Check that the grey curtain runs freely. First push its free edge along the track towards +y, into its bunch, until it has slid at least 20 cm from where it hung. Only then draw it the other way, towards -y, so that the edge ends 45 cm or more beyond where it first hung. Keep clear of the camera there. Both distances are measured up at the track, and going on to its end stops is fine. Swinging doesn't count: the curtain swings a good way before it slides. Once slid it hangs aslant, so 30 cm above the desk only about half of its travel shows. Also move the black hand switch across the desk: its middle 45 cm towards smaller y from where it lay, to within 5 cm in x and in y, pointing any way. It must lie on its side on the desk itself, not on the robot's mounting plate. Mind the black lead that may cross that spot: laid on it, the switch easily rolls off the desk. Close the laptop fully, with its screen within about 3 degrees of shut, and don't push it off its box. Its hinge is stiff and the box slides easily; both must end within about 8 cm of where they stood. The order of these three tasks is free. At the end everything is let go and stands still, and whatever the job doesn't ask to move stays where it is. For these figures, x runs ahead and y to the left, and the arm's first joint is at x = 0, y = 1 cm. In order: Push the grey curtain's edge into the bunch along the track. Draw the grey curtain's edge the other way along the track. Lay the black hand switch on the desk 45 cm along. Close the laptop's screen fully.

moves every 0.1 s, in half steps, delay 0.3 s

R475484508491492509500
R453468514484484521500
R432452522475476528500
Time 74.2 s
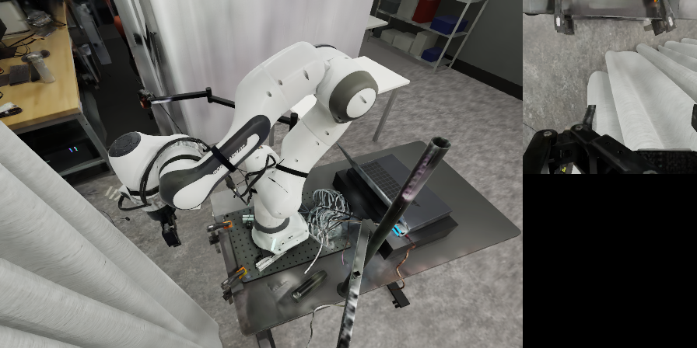C548 R435675345505600499534497406088e541575387

R425442530473472534500
R423438533471470536500
R423438531471468538500
R425438528473468538500
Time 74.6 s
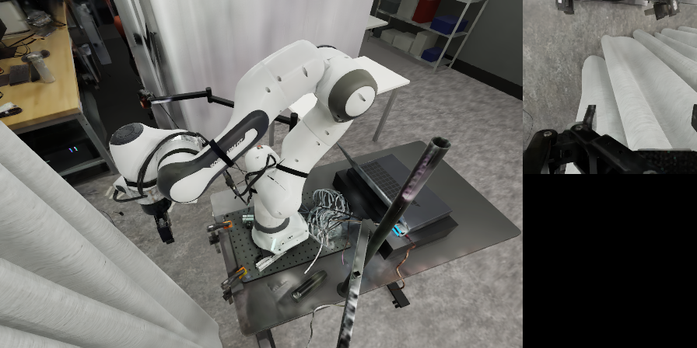C548 R427670346495599490542493410088e542576389

R426440522471468538500
R426438518471468536500
R427438514469468535500
R425436513467468535500
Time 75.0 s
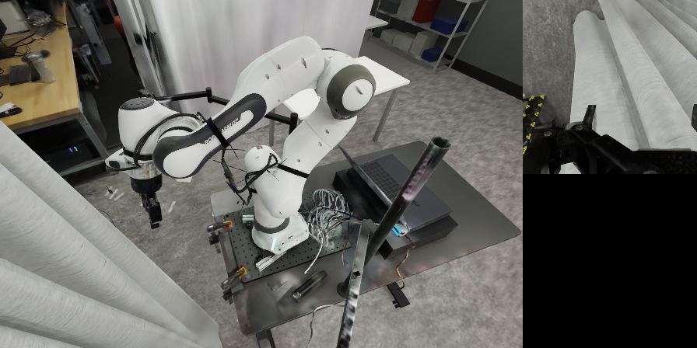C548 R415662352480595475556490418088e543578394

R423436511467466535500
R423434513467466535500
R421434513469468537500
R418434515469468537500
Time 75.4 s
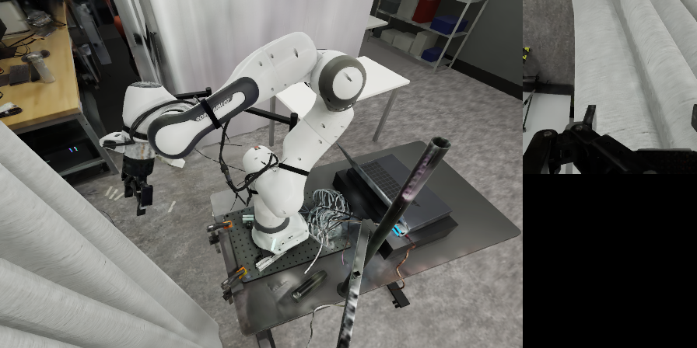C548 R404654355469586459569490428088e540579403

R418434515469468537500
R418432515469468537500
R418430517467468537500
R441446509475476528500
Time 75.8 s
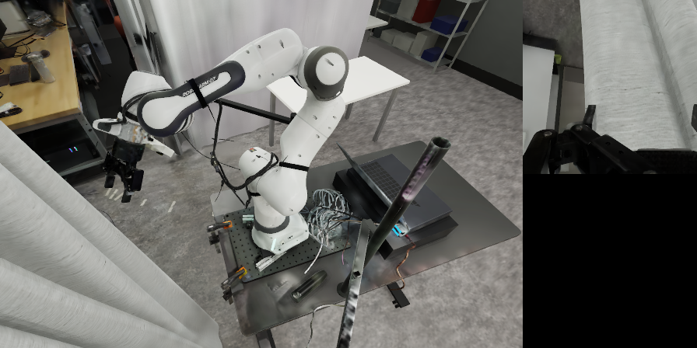C548 R393646359463573442580494441088e534582414

R464464503482484519500
R486478497491492509500
R496484496493494505500
R498486496495496506500
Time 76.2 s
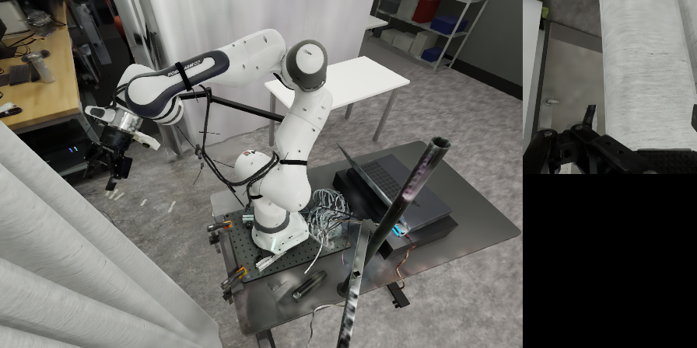C548 R383639361461560430587499451088e526585423

R498486496495496506500
R498488498496496504500
R498492498
hold
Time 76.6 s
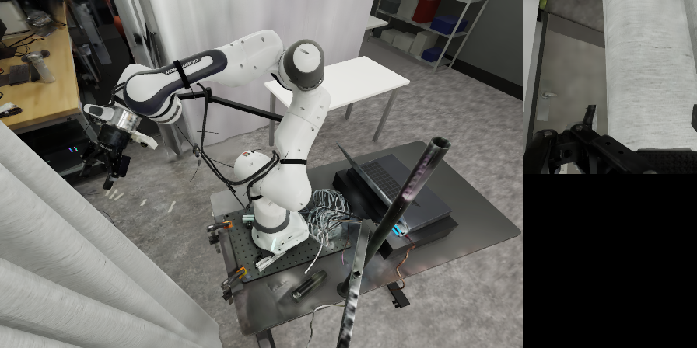C548 R383638361461559429588500452088e525586425

hold
hold
hold
hold
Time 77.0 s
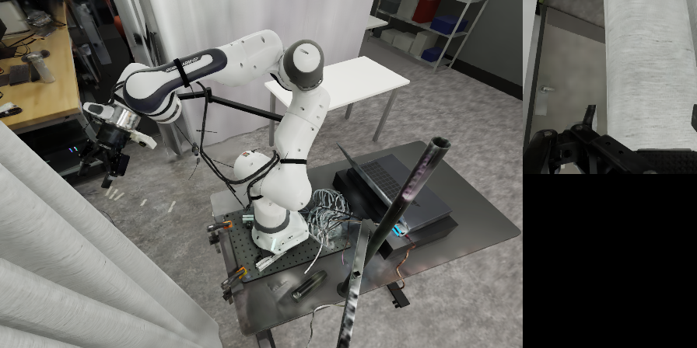C548 R383637360461557428588500453088e525587426

hold
R484502475
R468502451
R466502451
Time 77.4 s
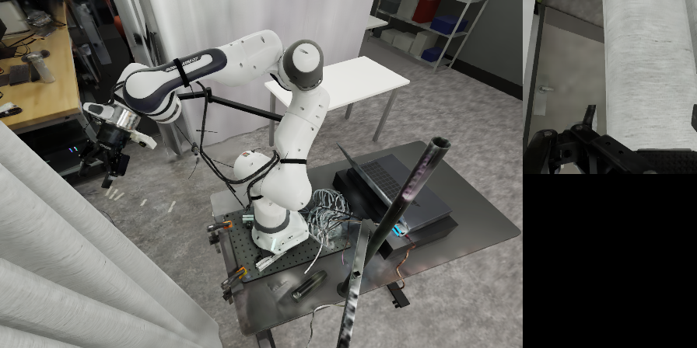C548 R383637360462557428588500453088e524587426

R455506446
R452508450504506498500
R452508452504506498500
R461508468504508498500
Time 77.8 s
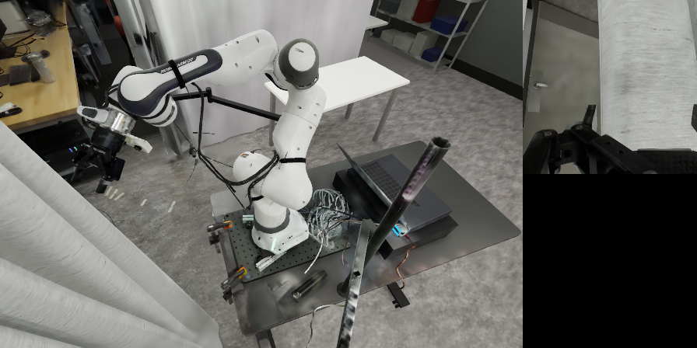C548 R381636353464556426590500456088e520586426

R464508475504508498500
R468508479504508498500
R470506479504508498500
R472506479504508498500
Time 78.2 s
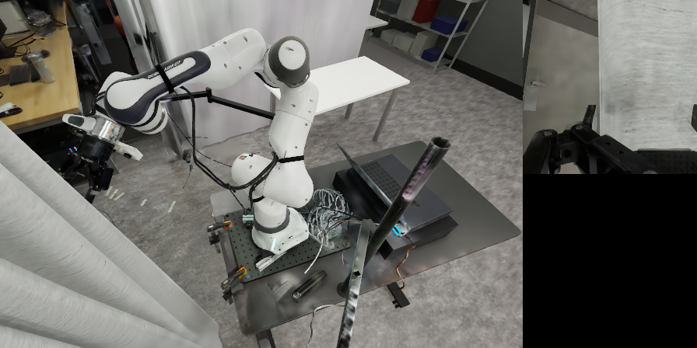C548 R376637346464556426590500456088e513584425

R474506482504508498500
R475506484502508498500
R475506486502508498500
R477506486502508498500
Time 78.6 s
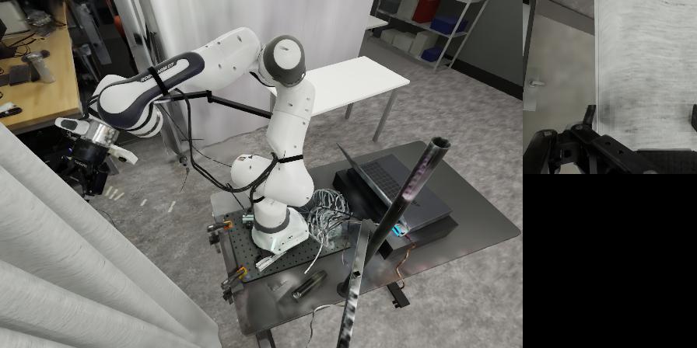C548 R374637343464556426590500456088e510583424

R479506488502508498500
R483506492504508498500
R484504497504508498500
R486504499504508498500
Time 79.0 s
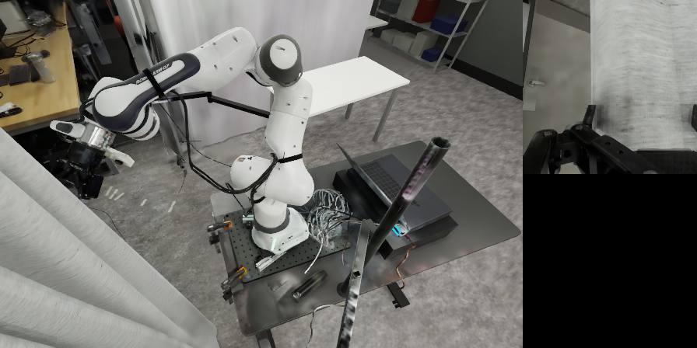C548 R373637340464556426590500456088e508582423

R486504501502508498500
R488504501502508498500
R490504499502508498500
R494504499
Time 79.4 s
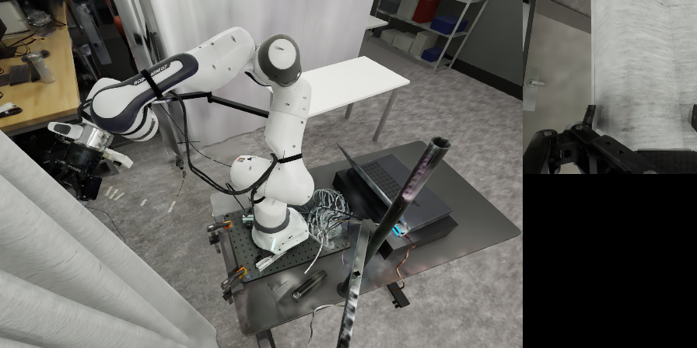C548 R372637340463556426590500456088e507582423

R496502498
hold
hold
R504496498
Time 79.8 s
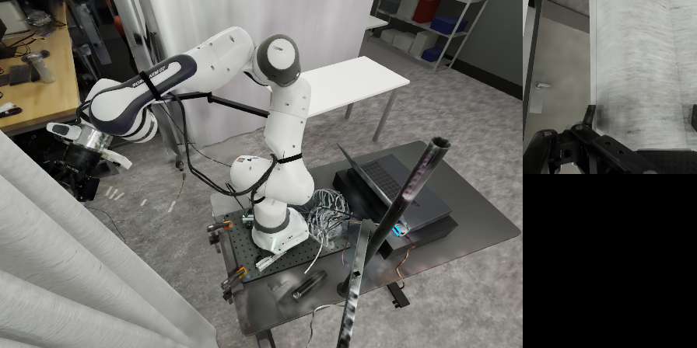C548 R370638340461557428588500453088e506581422

R504496500
R504498500
hold
R502500504
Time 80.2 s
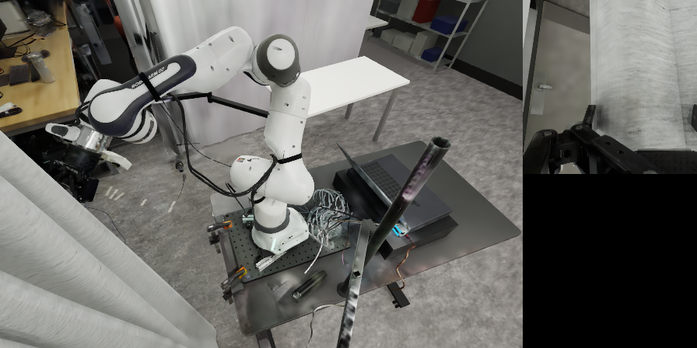C548 R370638340461558428588500453088e506581421

R502500504
R502500504
R502500504
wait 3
R504500498
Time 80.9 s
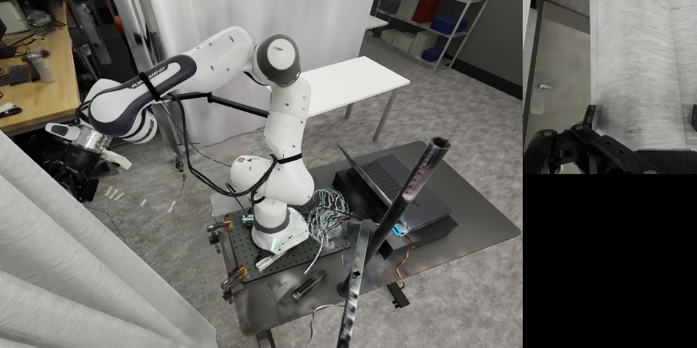C548 R370637340461558428588500452088e506581421

R504500498
R504500498
R504500498
R504500498500498500460
R504500498500498500460
R504502498500498500460
R502502498500498500460
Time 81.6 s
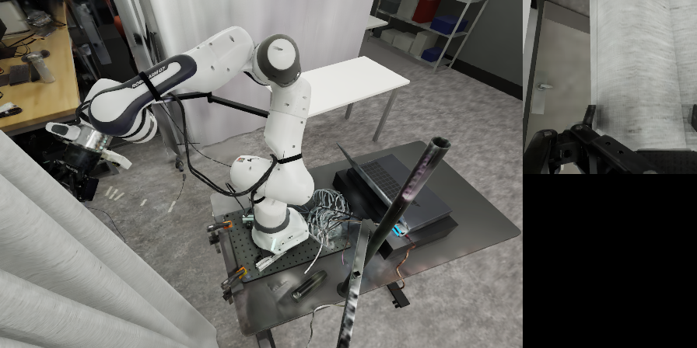C548 R370637340461557428588500452086e506581421

R502502500500498500460
R500502502500500500460
R498502502500500500460
R498502502500500500465
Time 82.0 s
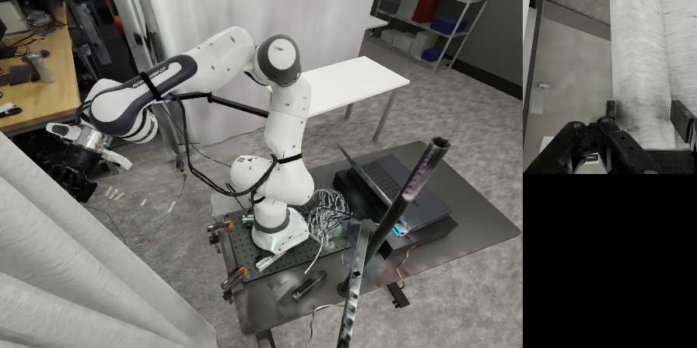C548 R371637340461557428588500453046e506581422

R498502504500500500474
R496502504502500500485
R493504507502502500491
R493508509502502500494
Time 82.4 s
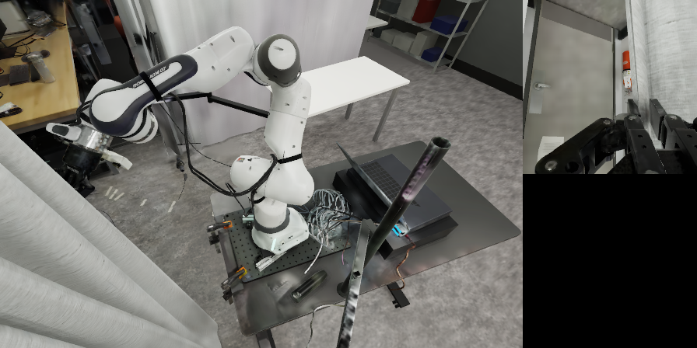C548 R371637339462557427589500454010e507581422

R495512506502500498495
R496512504502500498495
R496512504
R496512502
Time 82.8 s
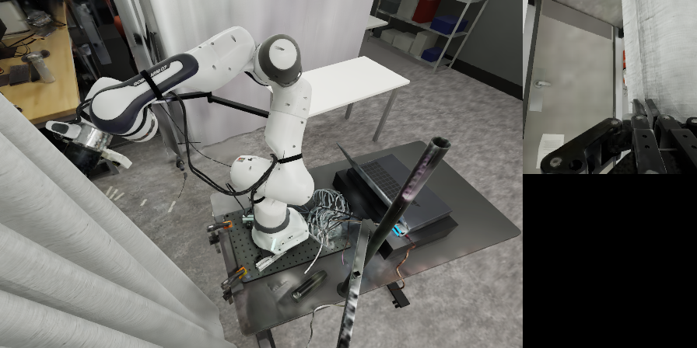C548 R371636339461557427588500453006e507581422

R496512502
R496510502
R496510504
R496510504
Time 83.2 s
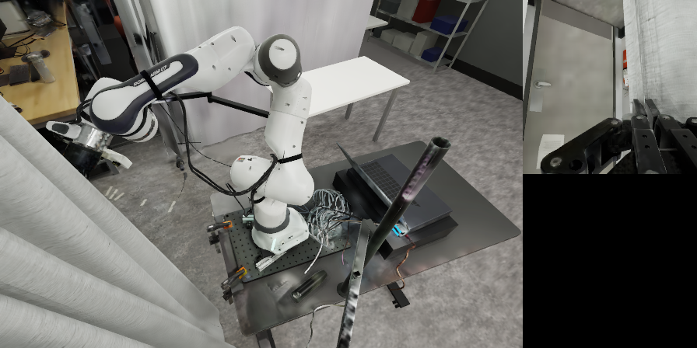C548 R371636339462557427588500453006e507581422

R496510504
R496510504
R496510504
R496510504
R496510504
R496510504
R505506486
R515504467
R529502442
R539500419
R542494413
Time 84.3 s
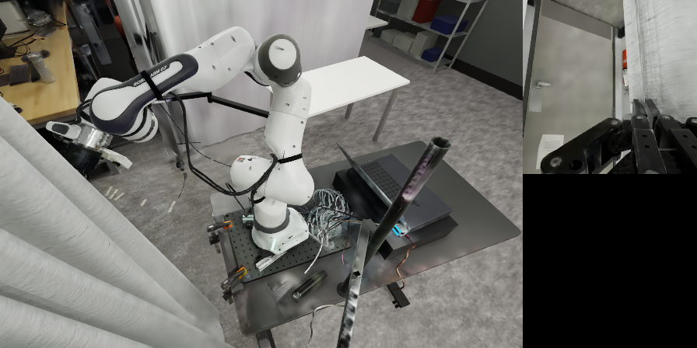C548 R371636339462557427589500454006e507581422

R545488406
R547478402
R549470400
R539464417496502504495
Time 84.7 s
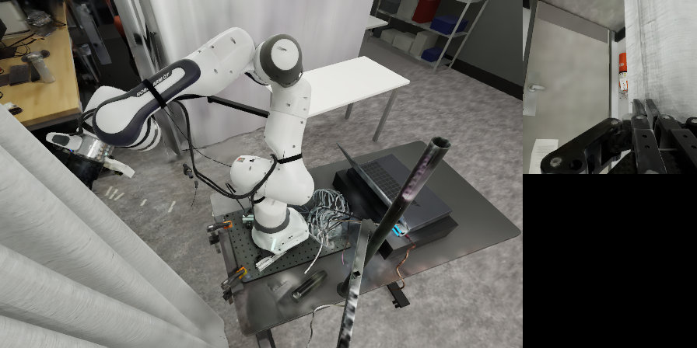C548 R377639329463559428589500454006e507580420

R540460413494502503495
R540458409492502505495
R545456400492502505495
R538456411492500505495
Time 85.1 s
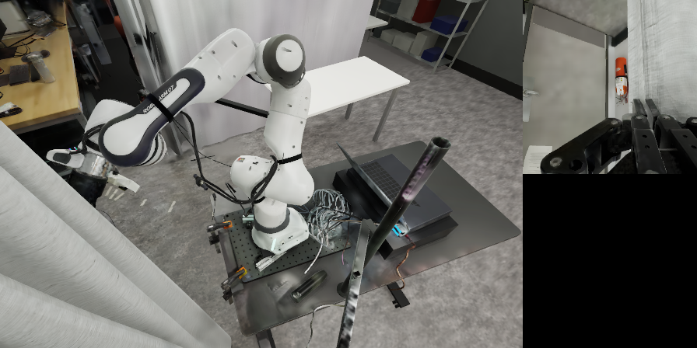C548 R383642319463561430589500454006e507578417

R542458407492500505495
R543458405492500505495
R549460396493500505495
R542462409493500505495
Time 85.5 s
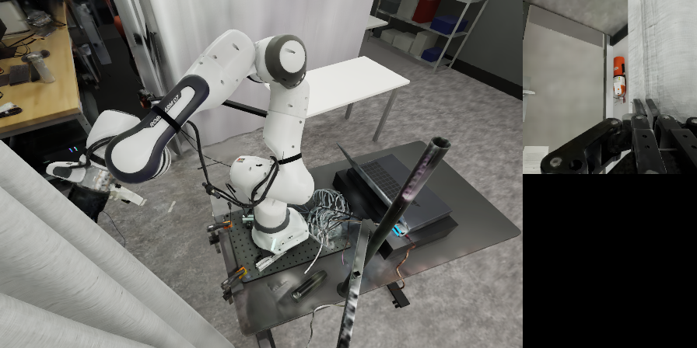C548 R388641308463561430588500453006e506576414

R544464408493500505495
R546466406493500505495
R549468400493500505495
R546468412493498505495
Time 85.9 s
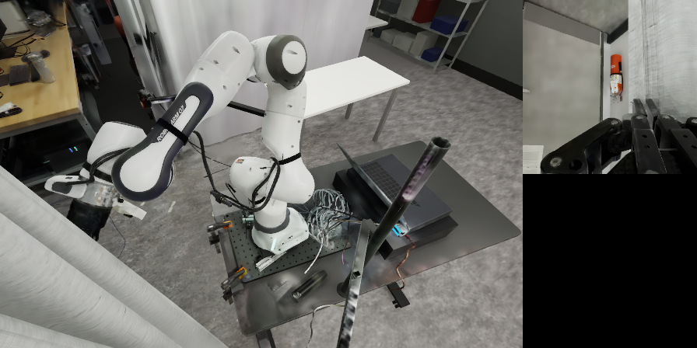C548 R393641298463560430588500453006e504574410

R543470418494498503495
R539472427494498503495
R536472433496498504495
R534474439496498504495
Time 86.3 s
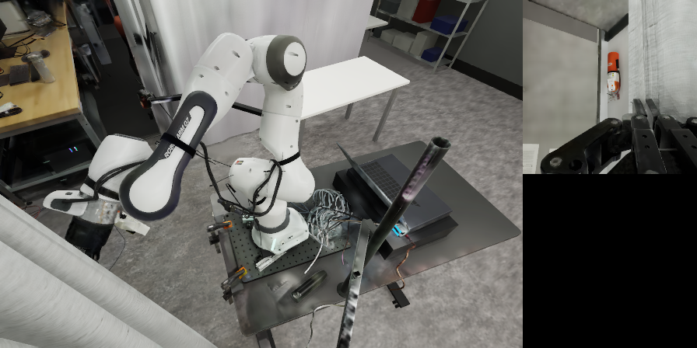C548 R398640287462560429588500453006e502572406

R531474443496498504495
R527474448496498504495
R524476452496498504495
R524476454496498504495
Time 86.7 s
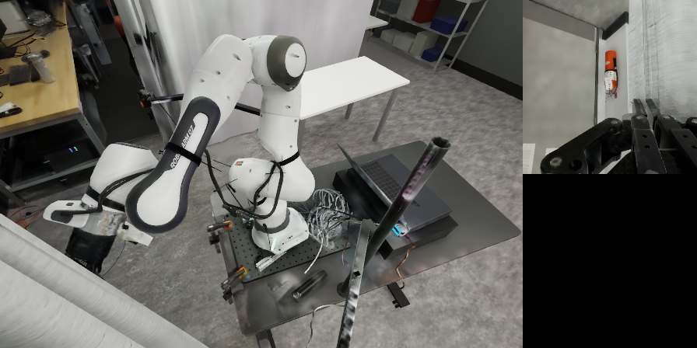C548 R401640282462560429588499452006e501571403

R524476454496498504495
R526478452496498504495
R524478456496498504495
R521478462498498504495
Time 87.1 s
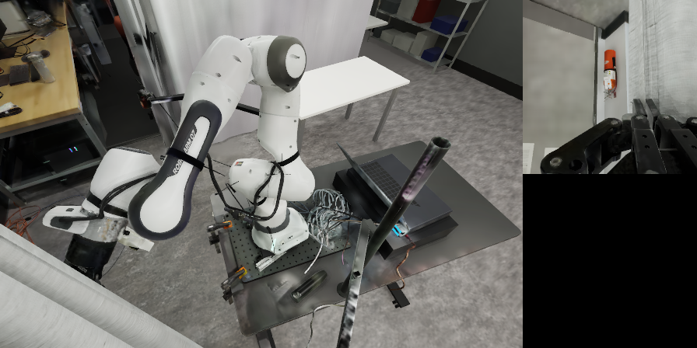C548 R402640279462559429588499452006e500571402

R519478468498496504495
R519478472498496504495
R516478473498496504495
R518478474498496504495
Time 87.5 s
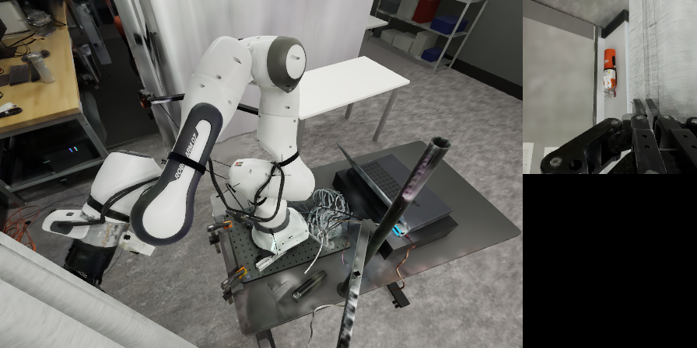C548 R403640277462559429588499452006e500570400

R516480477
R510480483
R503482490
R496484496
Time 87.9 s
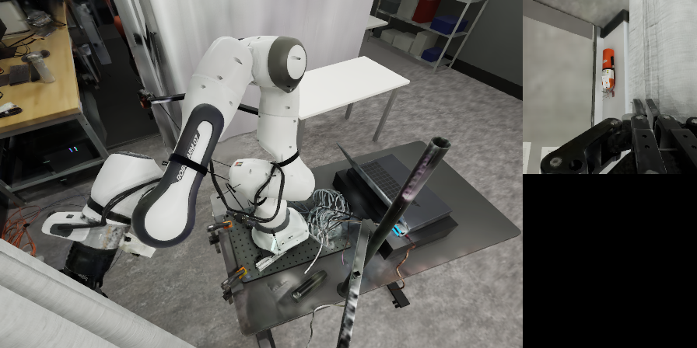C548 R405640275462559429588500453006e500570400

R496484500
R496486500
R496488500
R498488500
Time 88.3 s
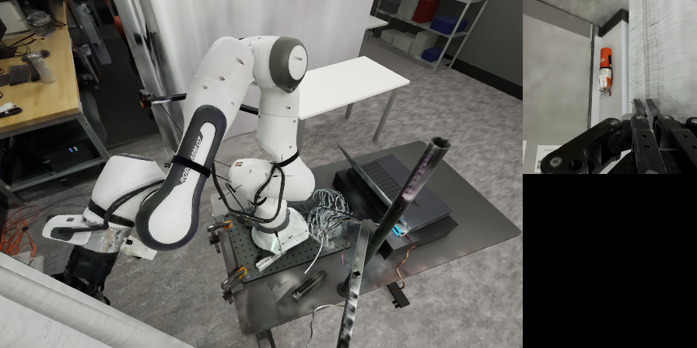C548 R406639273462559429589501454006e500570399

R498490500
R500492500
R500492500
R500494500
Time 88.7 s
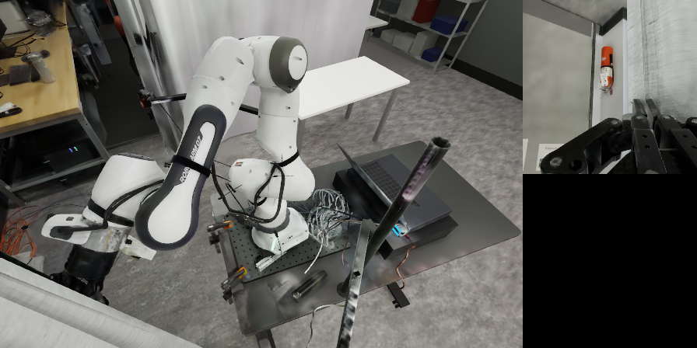C548 R405638273462558428588501453006e500570399

R500494500
R500494500
R500494500
R500494500
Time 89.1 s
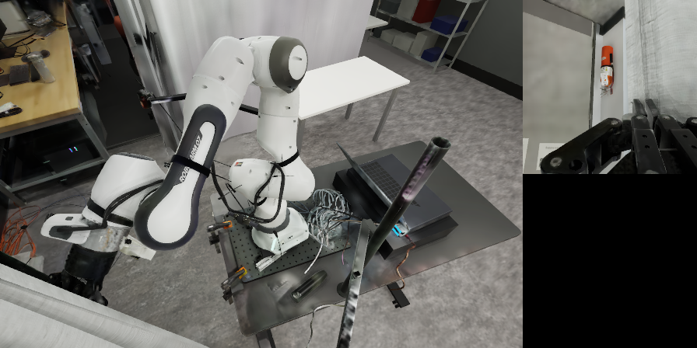C548 R405638273462558428588501453006e500570399

R500496500
R500496500
R502496500
R490494523
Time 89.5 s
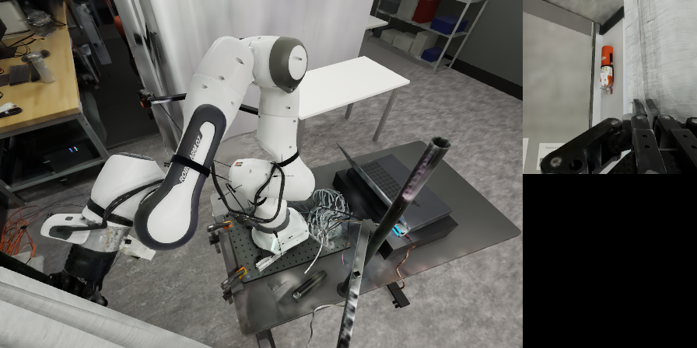C548 R405638273462558428588501453006e500570399

R478492544
R466492569
R458490589
R455490602
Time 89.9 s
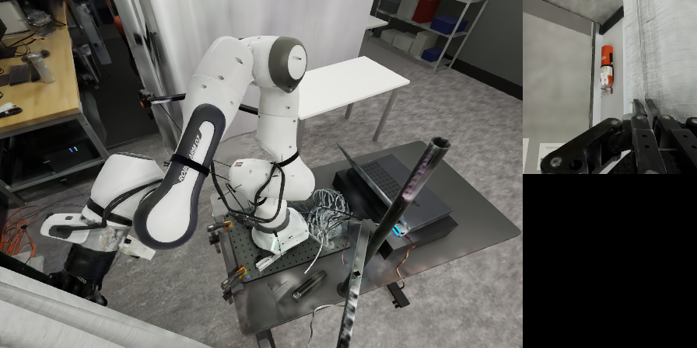C548 R404638274462558428588500453006e500570401

R467492583
R469492582
R473492582
R470492588
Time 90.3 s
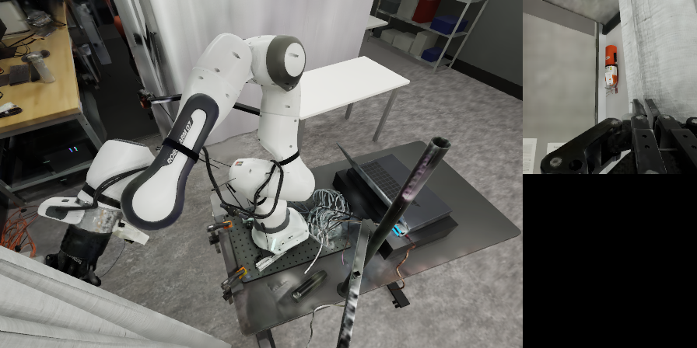C548 R397637286461558428588499452006e501572406

R478494572
R471494578
R467496583
R462496591
